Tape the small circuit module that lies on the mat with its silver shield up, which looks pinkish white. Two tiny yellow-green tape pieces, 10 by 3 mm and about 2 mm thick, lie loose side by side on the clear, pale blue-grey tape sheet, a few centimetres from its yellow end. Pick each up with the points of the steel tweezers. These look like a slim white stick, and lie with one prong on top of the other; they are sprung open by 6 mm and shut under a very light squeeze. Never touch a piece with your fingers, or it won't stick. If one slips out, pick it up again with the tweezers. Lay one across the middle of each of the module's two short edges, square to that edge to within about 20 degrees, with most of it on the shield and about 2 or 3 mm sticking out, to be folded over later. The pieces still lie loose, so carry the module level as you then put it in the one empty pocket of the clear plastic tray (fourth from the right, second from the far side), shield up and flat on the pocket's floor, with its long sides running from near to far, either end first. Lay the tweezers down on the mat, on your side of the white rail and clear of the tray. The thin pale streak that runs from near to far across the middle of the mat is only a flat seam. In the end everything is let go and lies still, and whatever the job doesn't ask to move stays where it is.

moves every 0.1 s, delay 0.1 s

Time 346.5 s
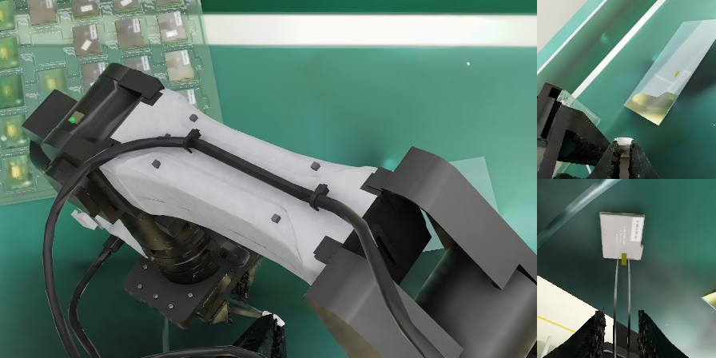C570 R498701295530592477558501581023 L506685291533533588566559453009

hold
hold
hold
hold
hold
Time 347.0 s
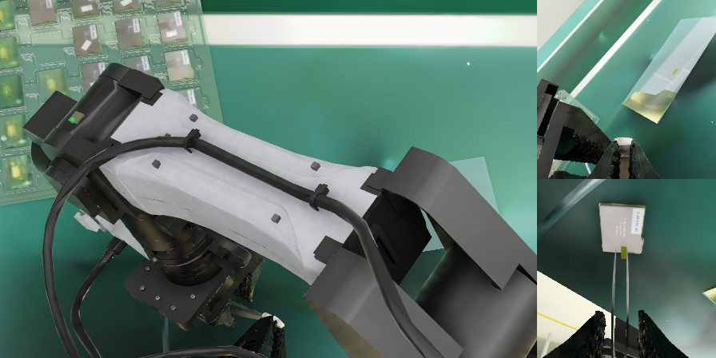C570 R498700294531592476558501581023 L505686291533534588565559452009

hold
hold
hold
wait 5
R501497502500500500519 L500495501501499498492
R502495503500500499519 L499491501502497496492
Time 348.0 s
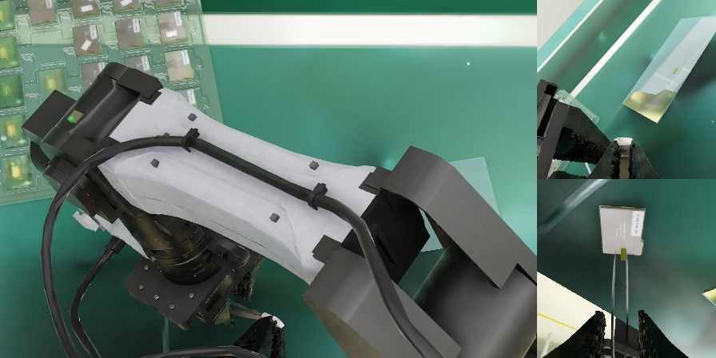C570 R498700295531592476558501581036 L505686291533534588565559452009

R503492503500500499510 L500486502504497495492
R504491503 L500481503505496494492
R505493502 L501482503504497494492
R505495501 L502483502503498494492
R504497500 L503485501502498494492
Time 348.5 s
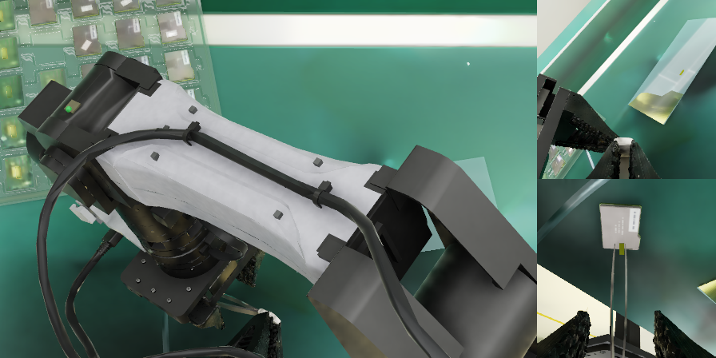C570 R498698295531592476559501581041 L505684291532532589566560455009

R503498500 L503486501502498494492
R503498501 L503487501502498494492
R503498501 L503487501502498495492
R503498501 L504488500501499495492
R502498501 L504490500501499495492
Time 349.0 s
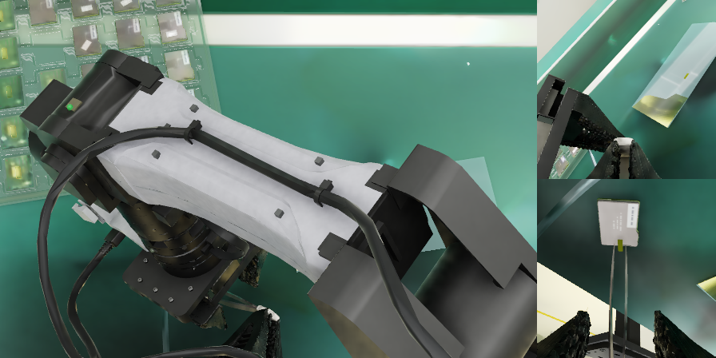C570 R498698295531592475559502581041 L505682292531530590567560457009

R501498500 L504493499500500496492
L502497499
hold
hold
hold
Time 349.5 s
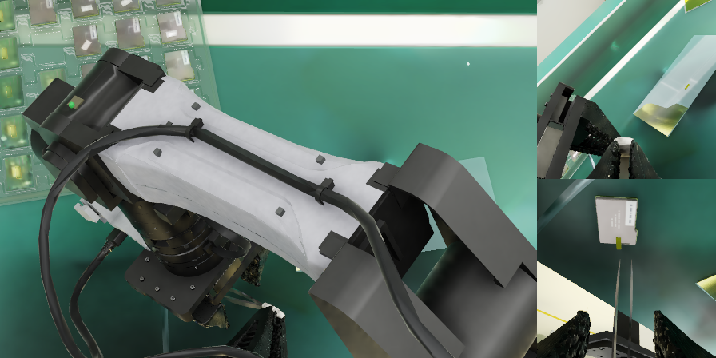C570 R499698295532591475559502581041 L506680291532528590570557457009

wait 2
R504496500500500499500 L503498500
R507493500500501498500 L505494501500500498492
R512490500500506498500 L508492500500505498492
R515489501500511499500 L509493500499510499492
R516488502502518500500 L511494499499518501492
R517489501502524501500 L510499499499523504492
R517492498501527501500 L510505499500527507492
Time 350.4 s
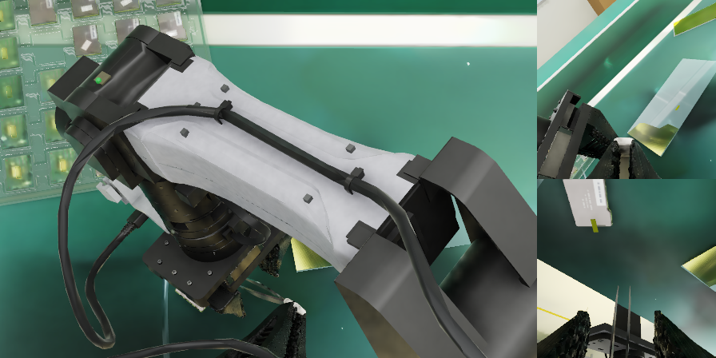C570 R504695298530592473568500574041 L509674292543526586567554450009

R516493498500528501500 L514506496500530507492
R512495496499528502500 L516508494501531507492
R510496496499528503500 L516509492500532506492
R508498496499527503500 L516510490500532505492
R507499497499527503500 L516510489500531504492
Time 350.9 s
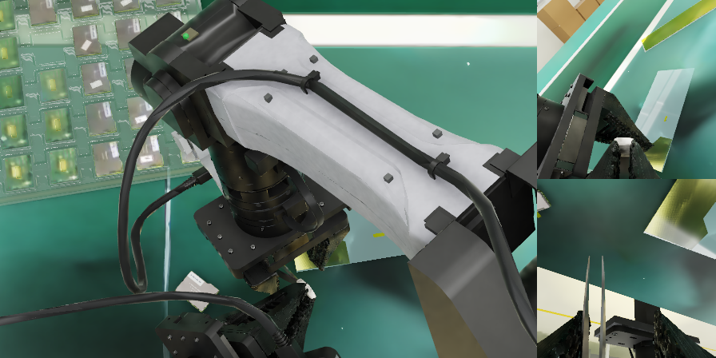C570 R512692299520592466588498547041 L512673295565529570546557433009

R505501499500526503500 L516511488500531504492
R504502499500525504500 L516511488499531504492
R503503501501525504500 L515511488499531503492
R503503503502525505500 L515510488499531502492
R503504504502525505500 L516509488499531501492
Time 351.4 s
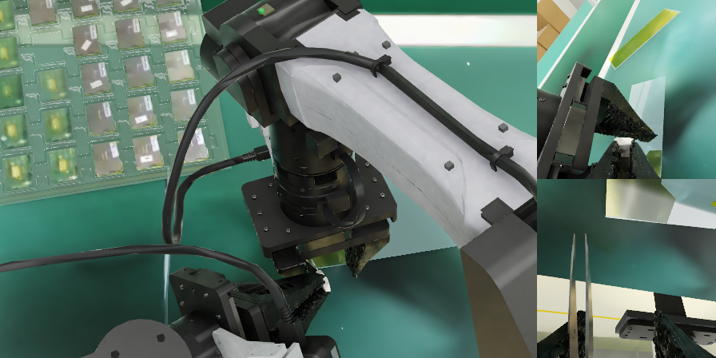C570 R517692300512591461597497524041 L515675296579533552526558423009

R504505505502526504500 L516507489499532501492
R505505507502527504500 L516505490499533500492
R506506508502528503500 L516505491499534500492
R507507509503528503500 L515506492499535499492
R507508509503529503500 L514507492499535499492
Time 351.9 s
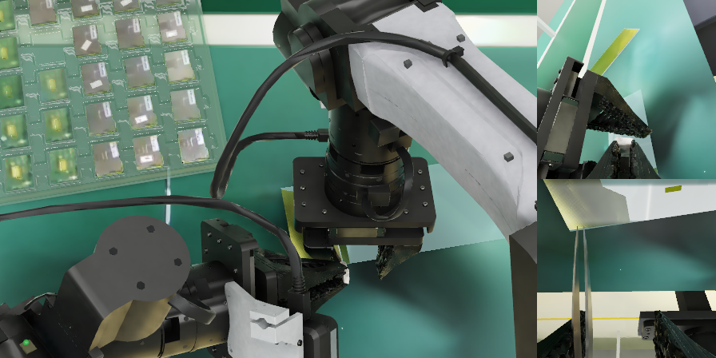C570 R523693302500592460600497494041 L520677299590535525500558419009

R507510510503529504500 L513509492499535499492
R505510510503527504500 L510509492499533499492
R500510509503522504500 L506509491498527499492
R497510508503517504500 L502510490498523499492
R495510508503514504500 L500512489497519499492
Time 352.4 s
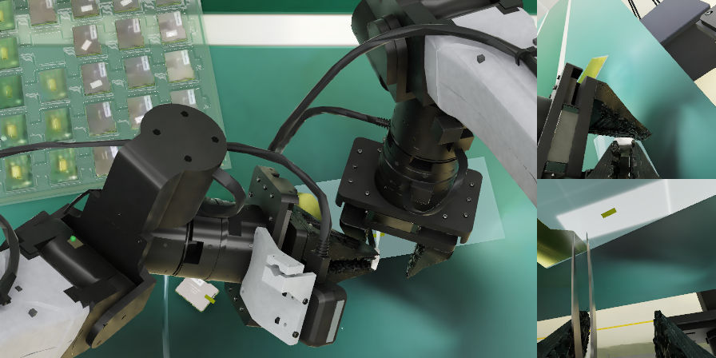C570 R529696304490592462594496466041 L525678301594535497475561425009

R495510508503513504500 L499514491495517500492
R495510509503513504500 L498515492494515501492
R495510508503512505500 L497515491493513501492
R495509508503511505500 L496515491492512501492
R495509508503511504500 L495516491492511501492
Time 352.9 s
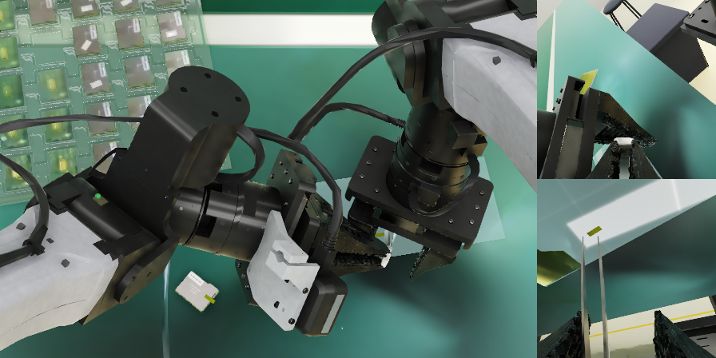C570 R531698305487592463591496458041 L527680302593535488467563430009

R494507508503509504500 L494514492491509502492
R493506507503507504500 L494512491491508501492
R492505506503505504500 L493510490491506501492
R492505505503505504500 L493511490491506501492
R492505505503505504500 L493511490490505502492
